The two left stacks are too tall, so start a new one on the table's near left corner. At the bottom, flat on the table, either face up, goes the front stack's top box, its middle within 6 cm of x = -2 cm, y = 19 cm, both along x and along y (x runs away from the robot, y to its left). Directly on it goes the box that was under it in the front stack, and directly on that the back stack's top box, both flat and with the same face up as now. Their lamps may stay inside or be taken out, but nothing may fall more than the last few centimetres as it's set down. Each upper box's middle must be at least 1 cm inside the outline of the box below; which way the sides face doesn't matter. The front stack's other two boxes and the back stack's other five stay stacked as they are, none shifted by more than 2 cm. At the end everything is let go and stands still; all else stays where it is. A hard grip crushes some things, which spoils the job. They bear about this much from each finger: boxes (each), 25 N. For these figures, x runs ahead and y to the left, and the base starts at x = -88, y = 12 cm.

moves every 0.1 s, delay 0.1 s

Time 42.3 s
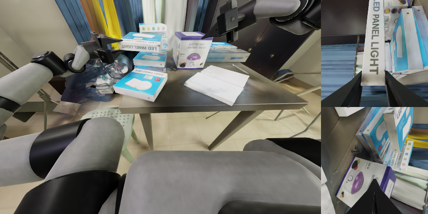C546 R542518361435550557463414534000e621528264 L461530368578502563497600501033e409549258

L495508468499500497500
L496508469
L496509467
L496506468499501498500
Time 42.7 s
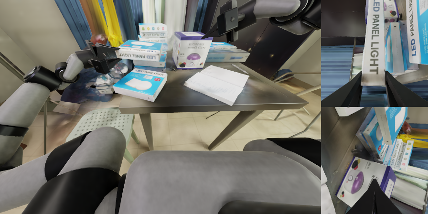C546 R542518361435550557463414534000e621528264 L460530354578501563498600501033e412565249

L495509469
L496509467
L498509469
L496514471499501499500
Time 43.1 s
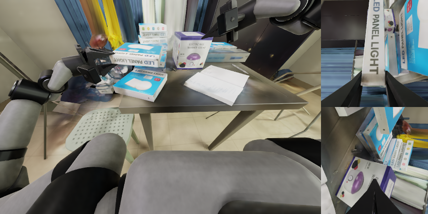C546 R542518361435550557463414534000e621528264 L460531341579500562499600501033e417575239

L496517469
L496516473
L497519479
L497520484
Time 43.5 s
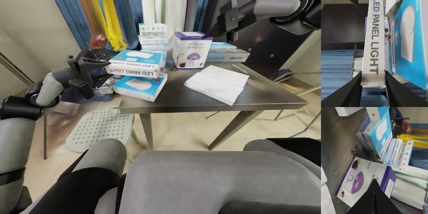C546 R542518361435550557463414534000e621528264 L459536331579501561499600500033e422582231

L498517486
L497515490499501499500
L498509494
L498509497
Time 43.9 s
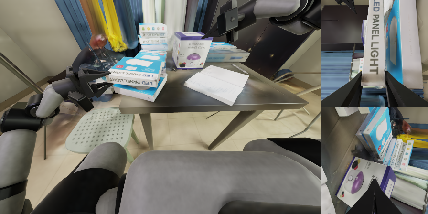C546 R542518361435550557463414534000e621528264 L459541326580501560499600500033e425584227

L498510497
L497511497
L497512498
L498511498e508510498
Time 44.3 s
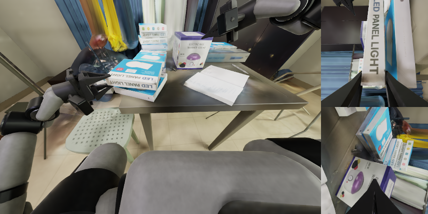C546 R542518361435550557463414534000e621528264 L459543325580501560498600500033e427586225

L499510499e508511499
L499510500
L500505500
L500504500
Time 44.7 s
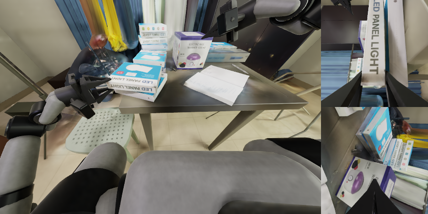C546 R542518361435550557463414534000e621528264 L458546325580501560499600500033e428588225

L499503500
L500503500
L500503500
L500503500
L500502500
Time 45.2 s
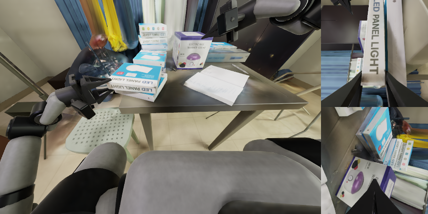C546 R542518361435550557463414534000e621528264 L458546325580501560499600500033e428587224

L500502500
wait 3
Le493490493
Le487478488
L500503501e483470486
L499502501e488477490
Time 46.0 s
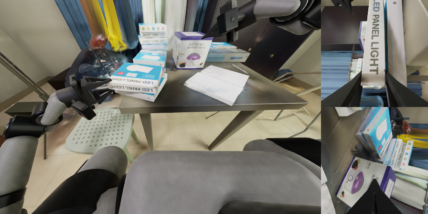C546 R542518361435550557463414534000e621528264 L458546325580500560500600500033e426583222

hold
hold
hold
hold
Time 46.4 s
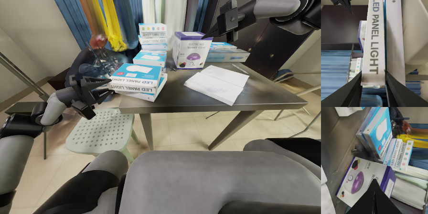C546 R542518361435550557463414534000e621528264 L459546325580501560500600499033e424580221

hold
hold
L499500501501500500530
L500500500500500500530
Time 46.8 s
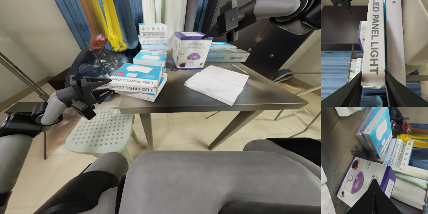C546 R542518361435550557463414534000e621528264 L459546325580500560500600500043e423578220

L500502500500500500519
L500503501
L500503501
L500502500
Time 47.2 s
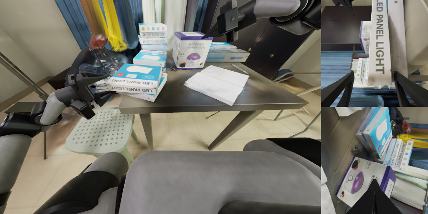C546 R542518361435550557463414534000e621528264 L459545324580500560500600501062e423578220

L500502500
L497502498
L494502495
L486502491
L481502487e511515497
L479497491499498500500e509516502
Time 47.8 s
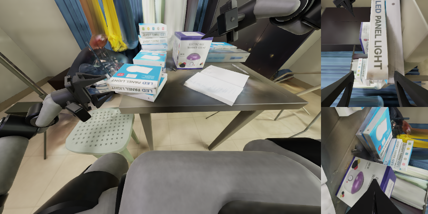C546 R542518361435550557463414534000e621528264 L454547321581501559499600500062e424579220

L480491497
L488485512501498500500
L496481524e491501526
L504475536500498501500e486498535
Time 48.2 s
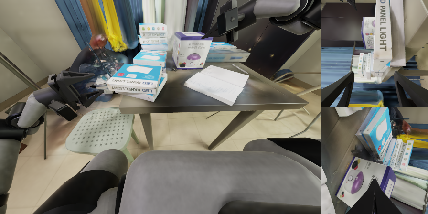C546 R542518361435550557463414534000e621528264 L449541325579499561501600500062e423580225

L507473542500497501500
L509475539501498501500
L509480535501498501500
L505483531
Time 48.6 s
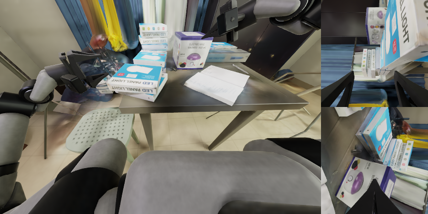C546 R542518361435550557463414534000e621528264 L451532341576500565501600500062e417575237

L506485531500497501500
L506487534500496501500
L507489532500497500500
L507490533501496500500
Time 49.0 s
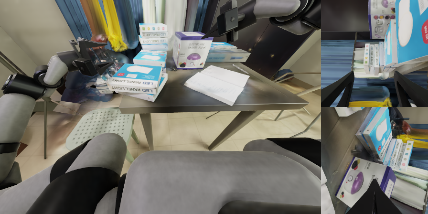C546 R542518361435550557463414534000e621528264 L453527354574500568501600499062e413567246

L507491534501495501500
L508492534500496501500
L508492534500496501496
L508492535500496501500
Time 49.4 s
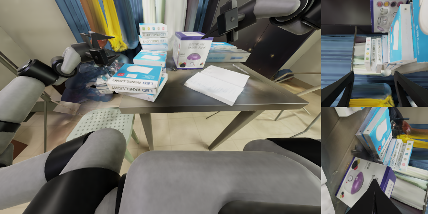C546 R542518361435550557463414534000e621528264 L456525368569500572501600500061e410553254

L508492533501496501500
L508491534501495502500
L509492535500495502500
L509491534500496502500
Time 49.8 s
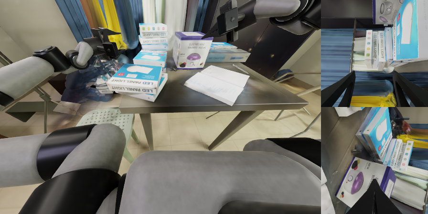C546 R542518361435550557463414534000e621528264 L458522382564499577502600500058e411533263

L510492534500496502500
L511498536499496501500e522478531
L511504535498496501500e518494530
L507506535498495500495
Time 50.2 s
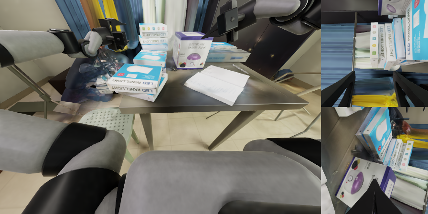C546 R542518361435550557463414534000e621528264 L463516395560498580500600503058e420516274

L505506536498495500495
L509502532499496500500
L510499520e509510516
L508499516500498500500e505514513
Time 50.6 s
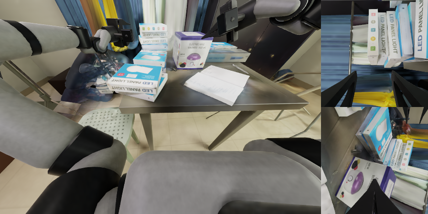C546 R542518361435550557463414534000e621528264 L466515407556498583500600502053e427514284

L500505518498497500500
L497507518497497500500
L505504513498499500500
L504503511499499500500e505509508
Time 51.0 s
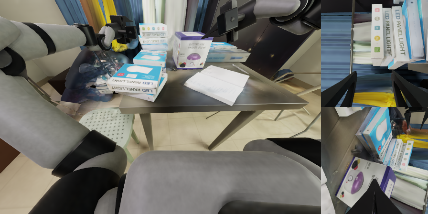C546 R542518361435550557463414534000e621528264 L465514413553498585500600502053e430517289

L502504508e502510506
L501505507499499500500
L502504508
L502502508499498500500
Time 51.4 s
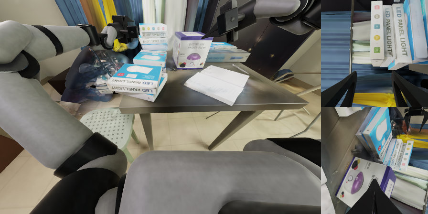C546 R542518361435550557463414534000e621528264 L466514416552498586500600502053e432519291

L502502508
L501503505
L501504502
L500504501
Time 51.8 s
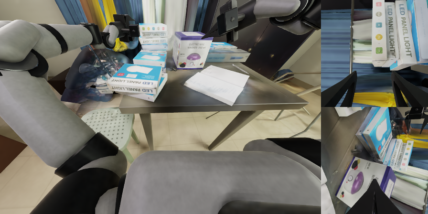C546 R542518361435550557463414534000e621528264 L466514418551498586500600502053e433519293

L500504501
L500504501
L500503500
hold
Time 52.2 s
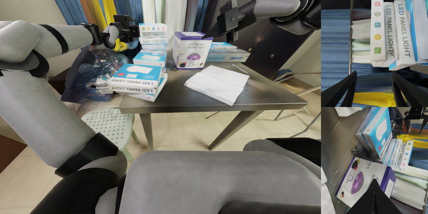C546 R542518361435550557463414534000e621528264 L466514418550499586500600501053e434519293

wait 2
L502501504
L505501508
L512503516
L517506521
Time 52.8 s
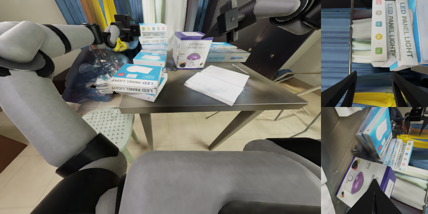C546 R542518361435550557463414534000e621528264 L468513422550498587501600502053e437520296

L516508521
L514509517
L508507511
L506505507
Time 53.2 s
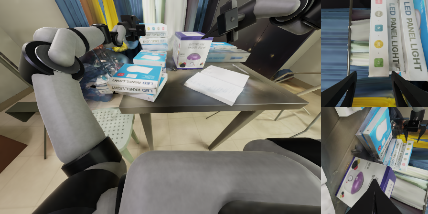C546 R542518361435550557463414534000e621528264 L473514428550498586501600502053e444523302

L502504503499501501495
L500503501499500501495
L499502501500500500491
L499501500500500500491
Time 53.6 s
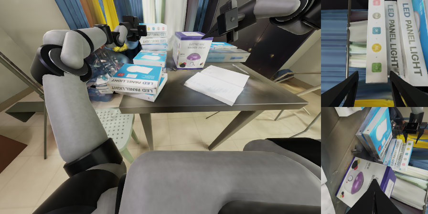C546 R542518361435550557463414534000e621528264 L474515429551499586500600501045e446525304

L499502500500500500491
L499501500500500501491
L500501500500500501491
L500501500500500500491
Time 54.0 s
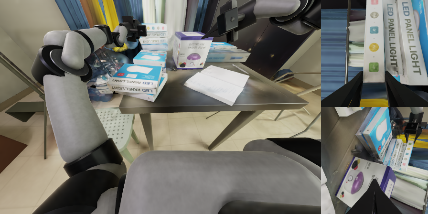C546 R542518361435550557463414534000e621528264 L473516429551500586500600500032e446525304

L500501500500500500491
L500500500501500500495
L500500500501500500495
L500493495500500500495
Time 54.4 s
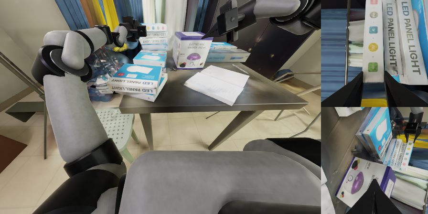C546 R542518361435550557463414534000e621528264 L473516429551500586500600500031e445524303

L499486491500500500505
L497480488
L496475488
L497478492
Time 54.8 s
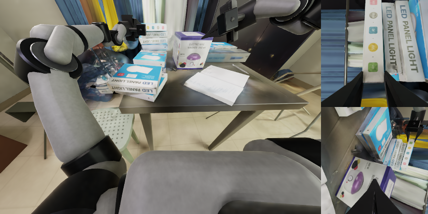C546 R542518361435550557463414534000e621528264 L473514426551503586499600497031e443521301

L499484496
L500491499
L500494499
L501494499
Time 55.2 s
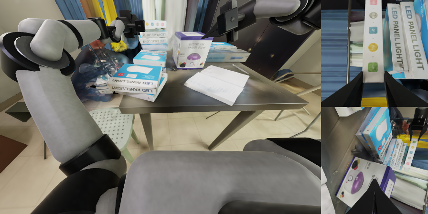C546 R542518361435550557463414534000e621528264 L473511425551502586499600498031e442519300

L501494499
L500495499
L500496499
L500497499
hold
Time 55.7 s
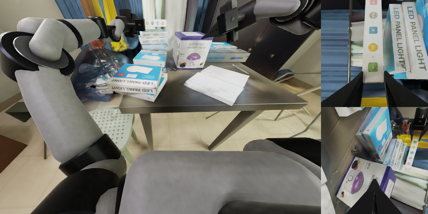C546 R542518361435550557463414534000e621528264 L472510425551501586500600499031e441519300

hold
hold
hold
L498501494500501500500
L497501488500503500500
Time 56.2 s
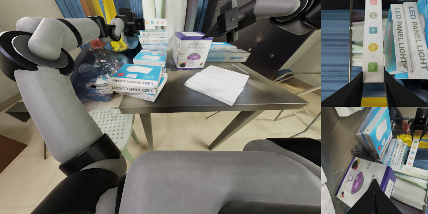C546 R542518361435550557463414534000e621528264 L473510424551501586499600499031e440519298

L493499476501505499500
L491497467501506499500
L492496475501505499500
L492496476501505499500
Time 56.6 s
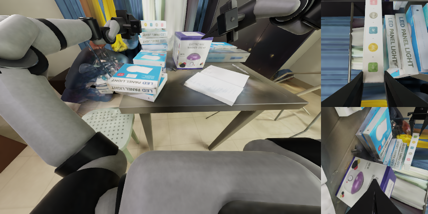C546 R542518361435550557463414534000e621528264 L470510414557501582499600499031e432518291

L493498469501507500500
L493499462500508500500
L489500463500507499500
L490500463500507499500
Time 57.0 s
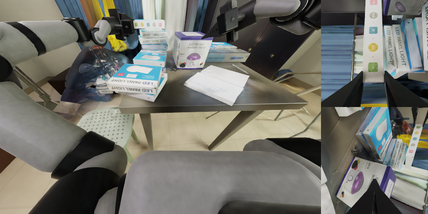C546 R542518361435550557463414534000e621528264 L468510401565500576500600500031e424520282

L490501464500507500500
L492504464499508501500
L491505464500508500500
L491506465500507499500e485526478
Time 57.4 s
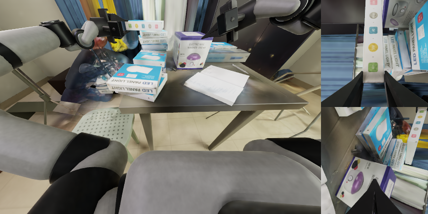C546 R542518361435550557463414534000e621528264 L464511387573500569500600500031e416526273

L492510465500507500500e487528478
L491516465499507500500
L490520467498507500500
L491520467498507499500
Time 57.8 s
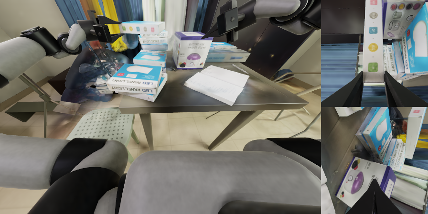C546 R542518361435550557463414534000e621528264 L461514373579500561500600501031e412535264

L492519467499507500500
L493517466499507500500
L492517466499507500500
L492518466499507499500
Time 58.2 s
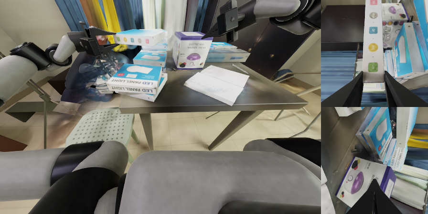C546 R542518361435550557463414534000e621528264 L459520359585501553499600500031e410545257

L492518466499507499500
L492518466499507499500
L492518466499507499500
L493517467499507499500
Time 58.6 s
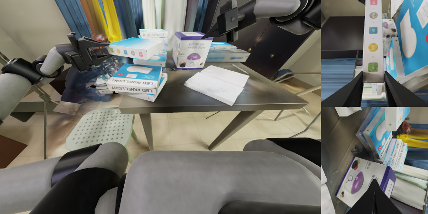C546 R542518361435550557463414534000e621528264 L455526346590500544500600500031e410553250

L496511480499505499500
L498513484499504500500
L498515483499504500500
L497516482499504500500
